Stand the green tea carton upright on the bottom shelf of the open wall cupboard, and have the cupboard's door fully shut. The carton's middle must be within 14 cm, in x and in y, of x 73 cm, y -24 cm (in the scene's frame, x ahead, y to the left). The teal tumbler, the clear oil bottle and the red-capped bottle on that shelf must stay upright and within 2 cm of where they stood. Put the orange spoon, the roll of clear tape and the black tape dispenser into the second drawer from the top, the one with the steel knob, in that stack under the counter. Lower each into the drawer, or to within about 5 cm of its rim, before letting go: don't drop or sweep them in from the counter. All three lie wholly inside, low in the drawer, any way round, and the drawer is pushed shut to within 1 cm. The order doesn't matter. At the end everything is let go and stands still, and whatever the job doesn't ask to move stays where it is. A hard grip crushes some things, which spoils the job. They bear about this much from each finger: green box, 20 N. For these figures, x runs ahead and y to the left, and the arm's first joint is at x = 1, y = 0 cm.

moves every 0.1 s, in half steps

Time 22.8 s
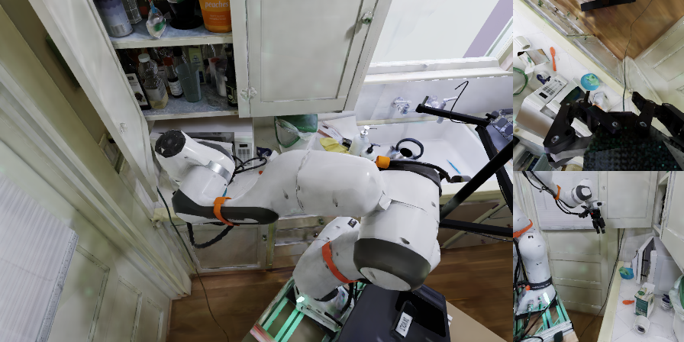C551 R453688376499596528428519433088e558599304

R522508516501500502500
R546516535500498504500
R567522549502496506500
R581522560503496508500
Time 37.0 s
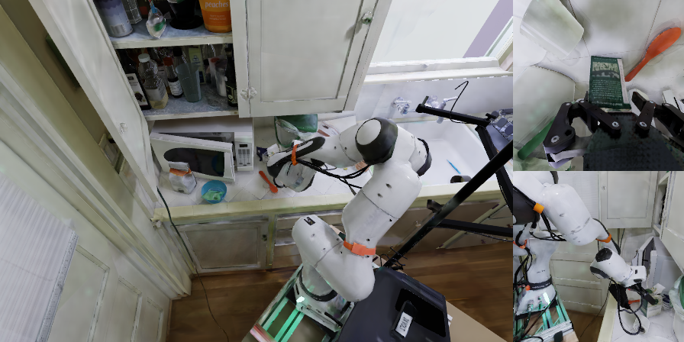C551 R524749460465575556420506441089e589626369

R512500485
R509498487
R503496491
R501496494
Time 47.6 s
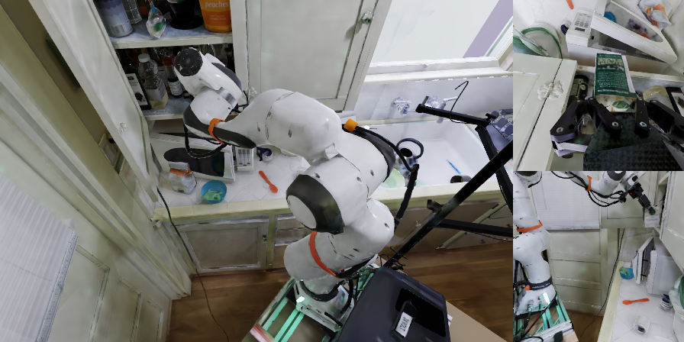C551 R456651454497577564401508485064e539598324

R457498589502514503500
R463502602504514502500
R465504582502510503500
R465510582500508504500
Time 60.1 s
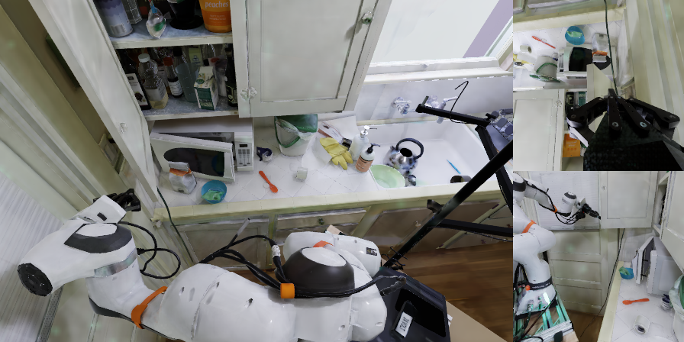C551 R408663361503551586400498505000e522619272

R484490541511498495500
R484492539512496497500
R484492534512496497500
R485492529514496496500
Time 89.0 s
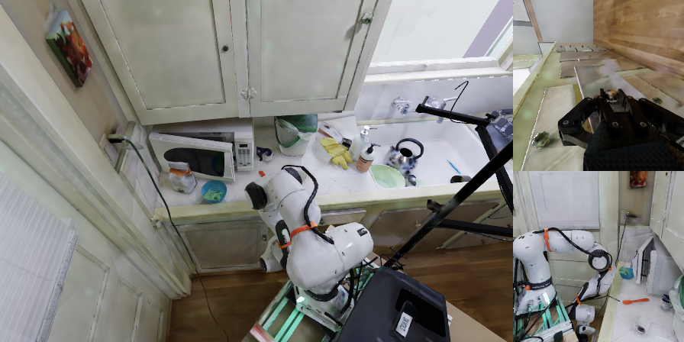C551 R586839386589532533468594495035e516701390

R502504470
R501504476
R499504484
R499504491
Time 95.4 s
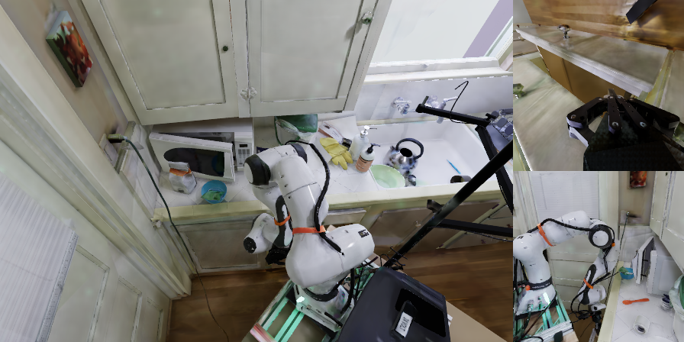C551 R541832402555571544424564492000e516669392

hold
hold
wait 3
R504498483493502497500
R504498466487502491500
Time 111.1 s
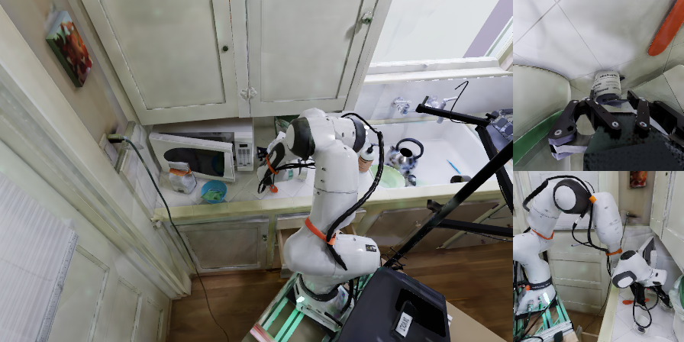C551 R511757484477576560407500464072e548630385

hold
hold
hold
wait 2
R507482488496500493490
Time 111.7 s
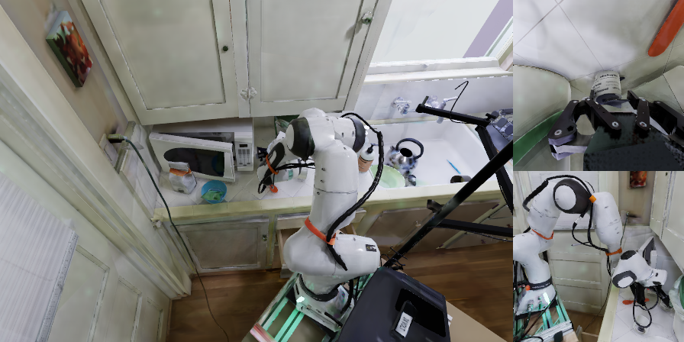C551 R512757484477577560407500464072e547629384

R513462472491498487490
R519442455487494480490
R521426439486490478490
R529432420482494479490
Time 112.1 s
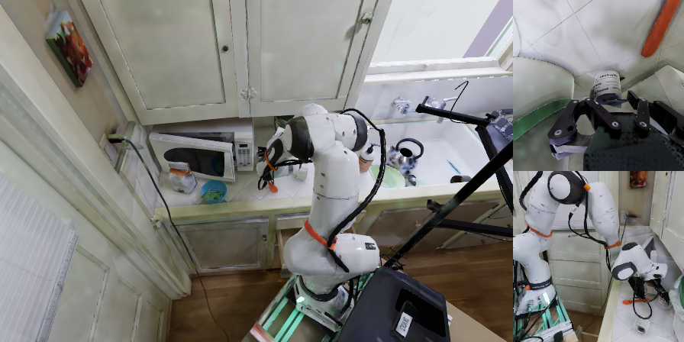C551 R513751480482582555408506461072e545621377

R537444405478500481490
R540458399476504482490
R539472394474508486490
R538482392472512487490
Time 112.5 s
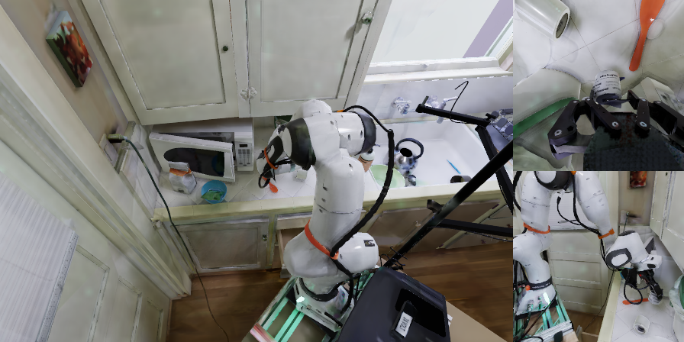C551 R518745469490588546408510461072e543612365

R537488395474514488490
R530492417480514491490
R523492428484512494490
R521496439485510495490
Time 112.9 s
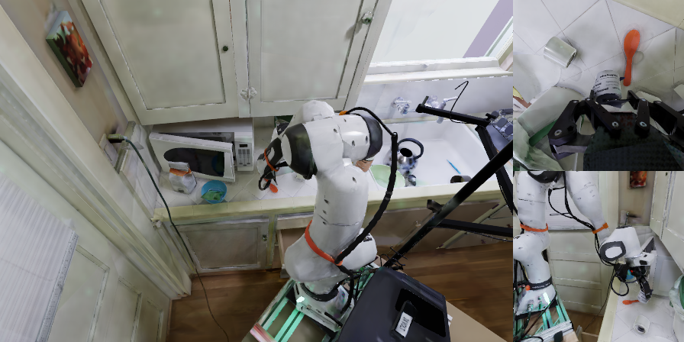C551 R523744455498594534406510467072e541606354

R520498447487508494490
R519498455490508495490
R517498463491506494490
R512498471492506495490
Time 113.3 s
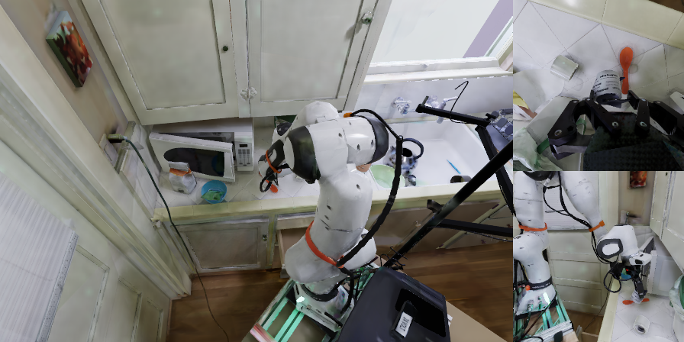C551 R526744449501596529405510469072e542604350

R510498475492504495490
R510498479495504496490
R509498480495504496490
R510498482495504496490
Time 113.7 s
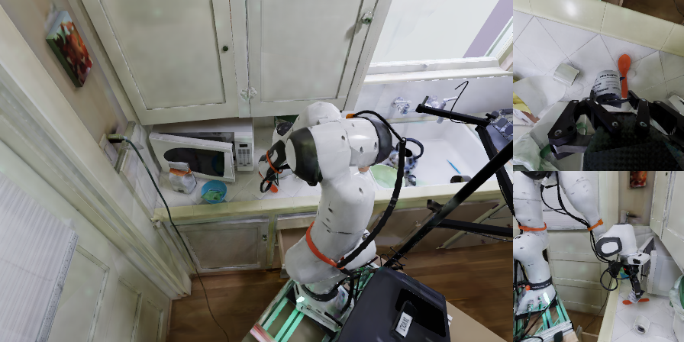C551 R527744445503597525405510471072e543603348

R507498486
R506498491
R505498497
hold
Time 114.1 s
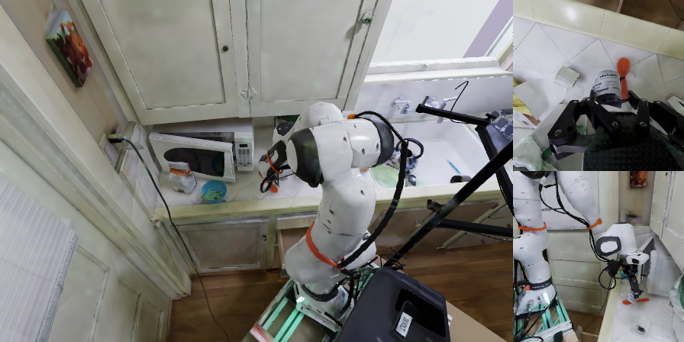C551 R527743443503597523404510472072e543602347

hold
hold
hold
hold
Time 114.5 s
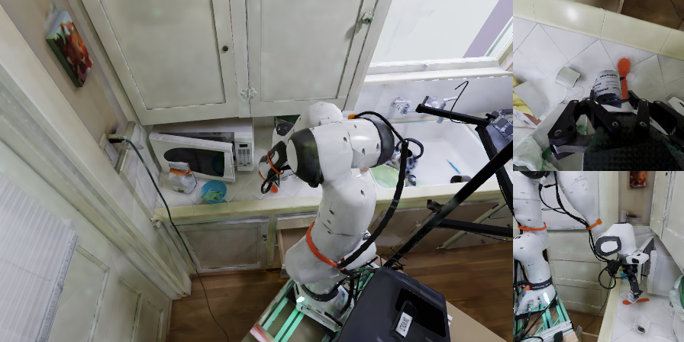C551 R528743443504597524405510472072e543602347

hold
hold
hold
R512500474494504494490
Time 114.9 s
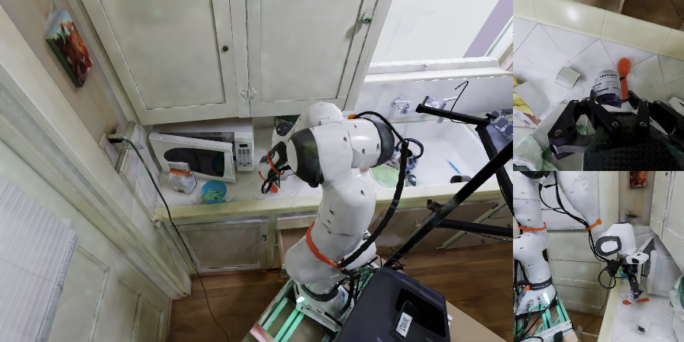C551 R528743443504597523405511472072e543602346

R521500444487508487490
R529498420480510484490
R521494429485508488490
R518492424486508485490
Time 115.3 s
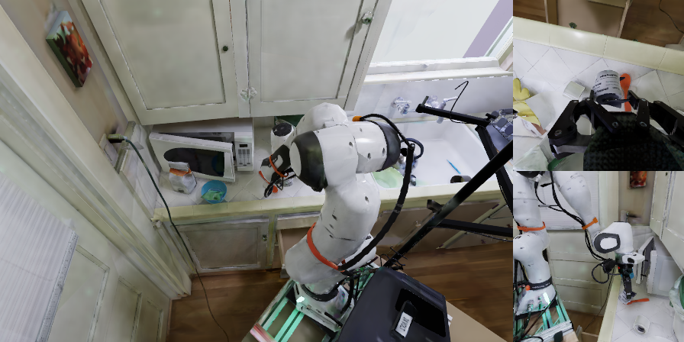C551 R532744435512598515404516475072e544601343

R518494417486506483490
R521496406485506476490
R512498423489504483490
R510496420490504480490
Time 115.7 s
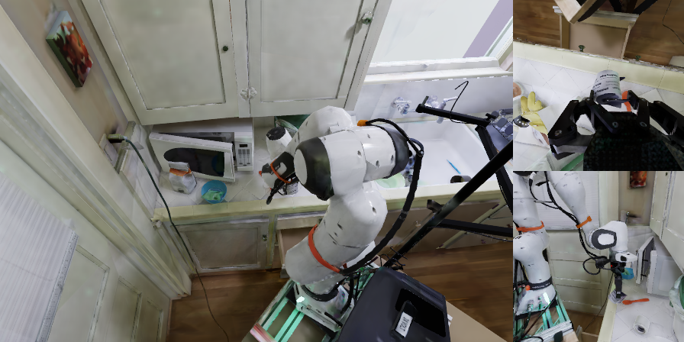C551 R537743422524597507406525477072e546599337

R513498416489502479490
R515498405485502474490
R506498425490502480490
R506508425490498480490
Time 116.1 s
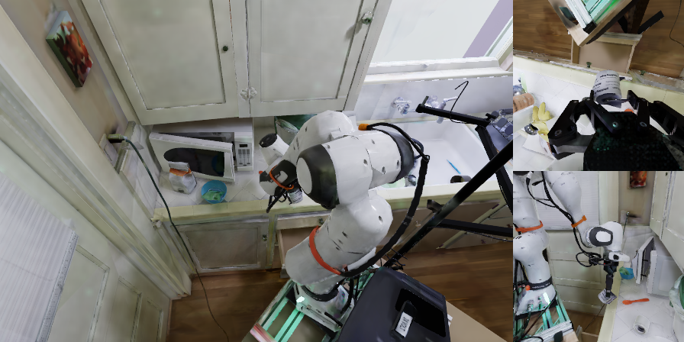C551 R540743410536593500409535477072e546598332

R507516422490496478490
R511526410487496473490
R504522429491496479490
R498538435491490479490
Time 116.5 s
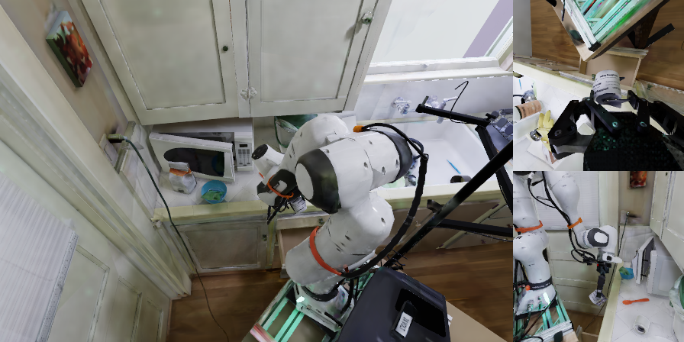C551 R543745400547588496414544475072e545598331

R499554439493486478490
R498570435492484477490
R494566447491486482490
R488578455492484484490
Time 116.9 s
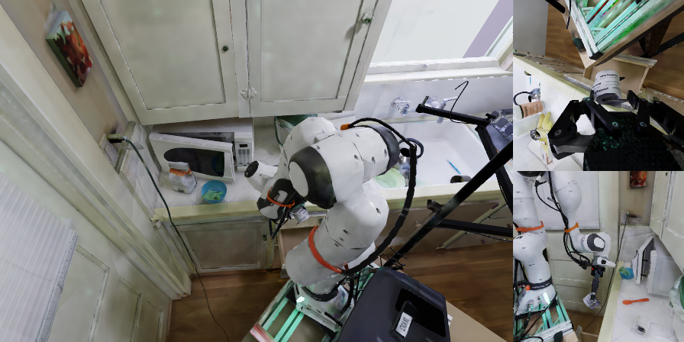C551 R545752391558582498422554468072e542600336

R486588466493480485490
R484602468496478486490
R479592471495482492490
R472602478494480494490
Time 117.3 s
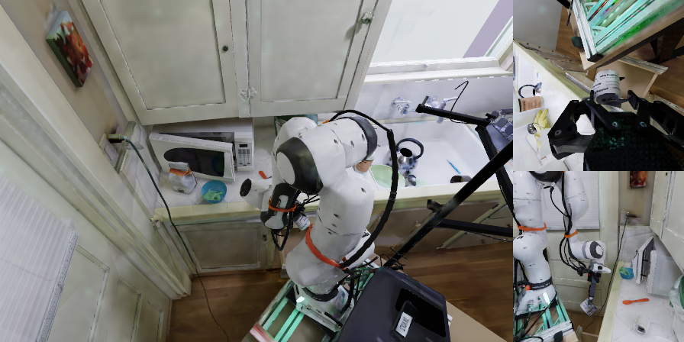C551 R547761388565576505431561461072e536604347

R469610484493478497490
R467620486495476496490
R469608482492482498490e423578595
R475614480492482498490e419588592
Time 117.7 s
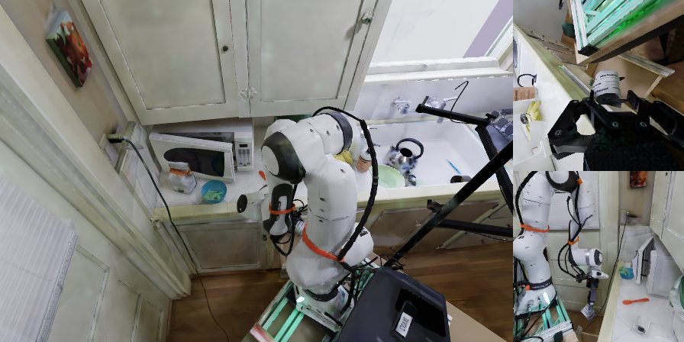C551 R546772387568572513439565455072e528611359

R480618484491480497490
R487626487491476497490
R489612483490482499490
R496616483489484498490
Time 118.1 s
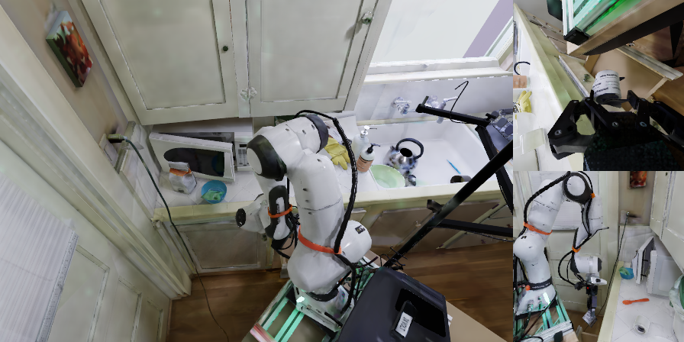C551 R545783388569570520447567449072e520621367

R501620483487482499490
R505626485487480499490
R503610482487484499490
R510614482487484499490
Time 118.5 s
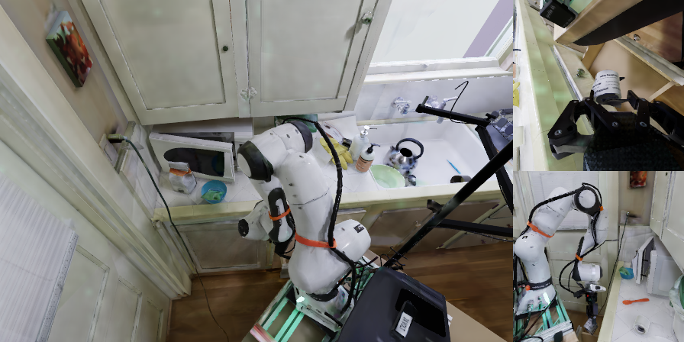C551 R547795390568568527454568443072e513633375

R515616486486484500490
R521622489486482500490
R518606484486486500490
R521608482483486499490
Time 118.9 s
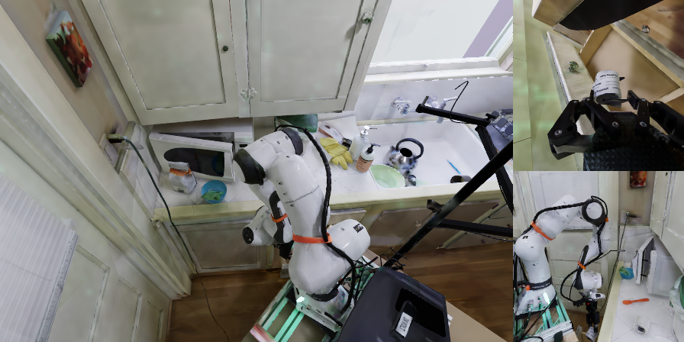C551 R550806393567567532462568438072e509645380

R524612482483484499490
R528614484481484500490
R526602481484488501490
R525598477484490501490
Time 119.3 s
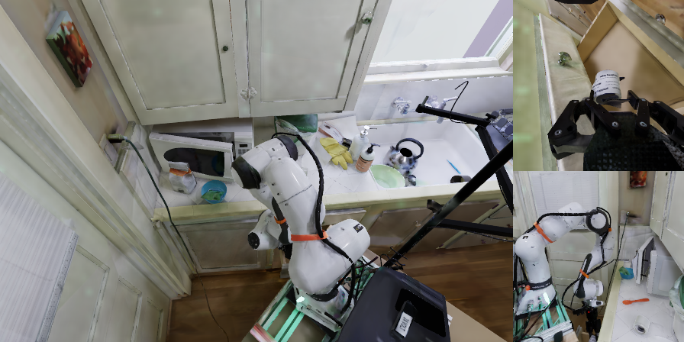C551 R555817396565566537470567432072e507657384

R520590473482492502490
R518584469482492502490
R517576468483494504490
R515568464485496503490
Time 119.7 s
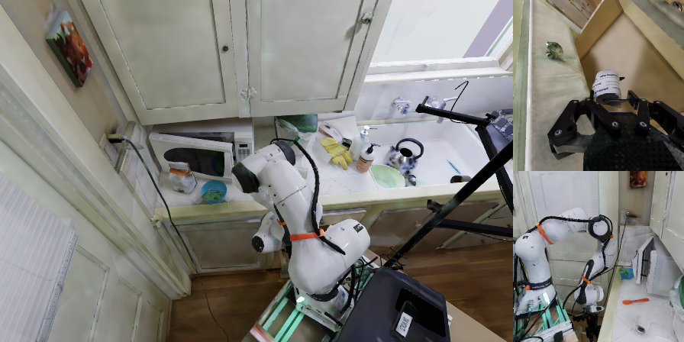C551 R557824398563566540475567430072e506665386

R514562463485498503490
R513556461485500503490
R510552460485500503490
R512550459485502503490
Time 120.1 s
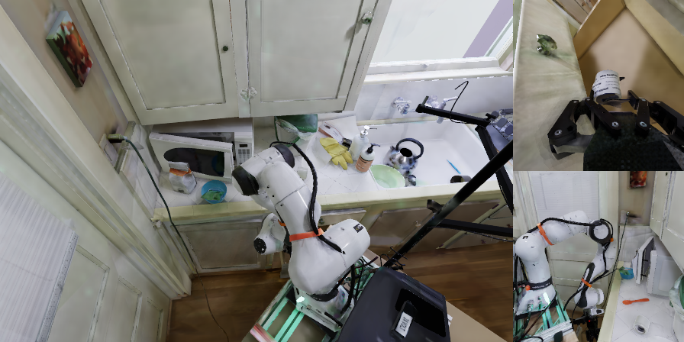C551 R559828400562566542478566429072e506670387

R512550459485502503490
R511546457485502503490
R510542456485502503490
R508538452485504503490
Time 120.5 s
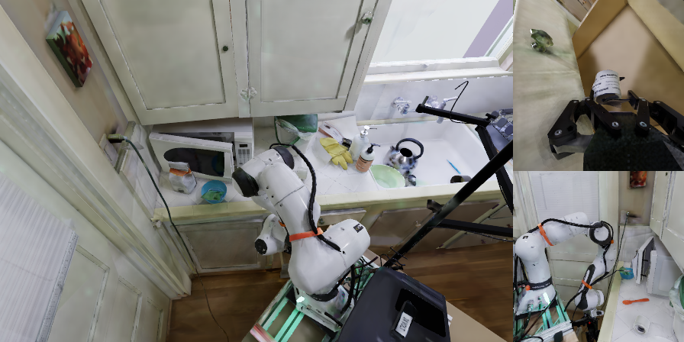C551 R559830400562566543479566428072e506672387

R508534452485504503490
R506532454486506504490
R506530454486506504490
R505526459488504503490
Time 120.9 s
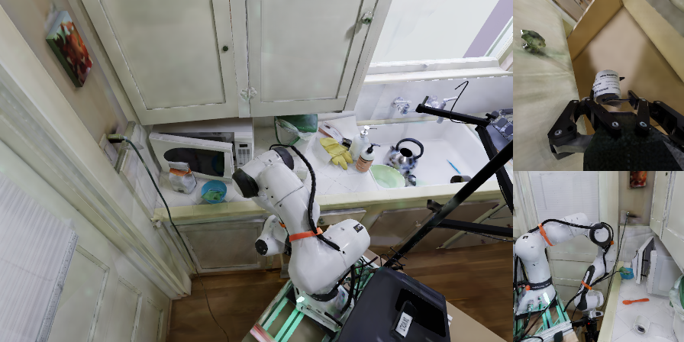C551 R560833397562568540478563426072e506673387

R503518472491504501490
R502510485
R500504496
hold
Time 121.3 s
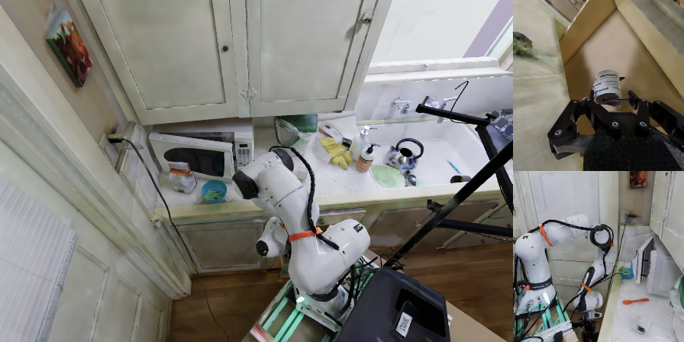C551 R560835394561570537476561424072e506675387

R499496503
R500496500
R502494499
R502494499
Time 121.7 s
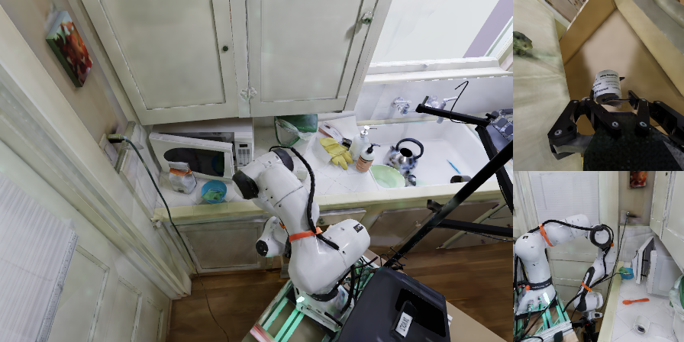C551 R560835394562570537476561425072e506675387

R502496499
R500496500
R500496500
R500496500
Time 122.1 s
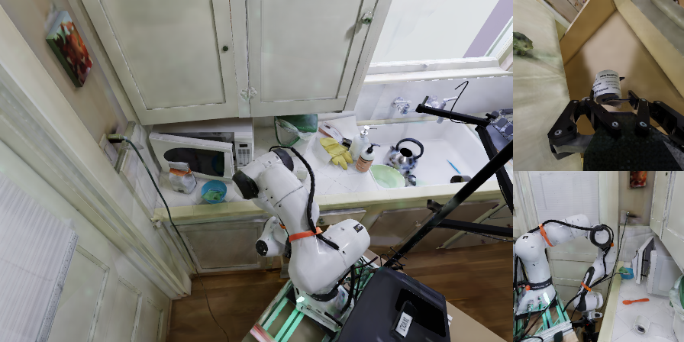C551 R560835394562569537476561424072e506675387

R500496500500500500517
R498496501500500500517
R498496501500500500517
R500496500500500500510
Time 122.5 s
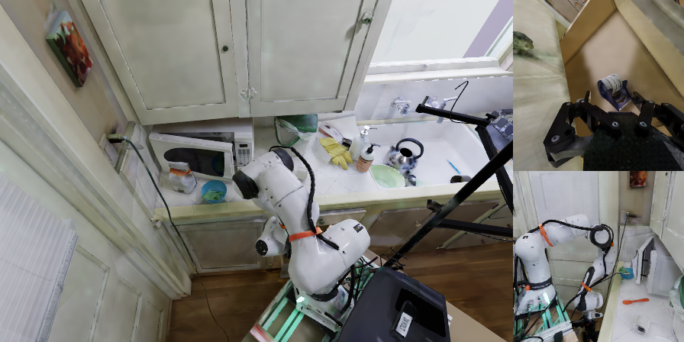C551 R560835394562569537476561424088e506675387

hold
hold
hold
hold
